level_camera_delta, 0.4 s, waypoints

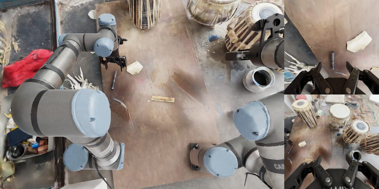R 340 564 300, -2 89 46, 100 -3 9, 88. L -188 906 395, -5 94 -34, 99 0 -16, 88. Camera 968, -3 97 26, 100 3 0

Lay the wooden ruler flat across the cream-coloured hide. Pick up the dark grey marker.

R371650524482435485500 L500500500
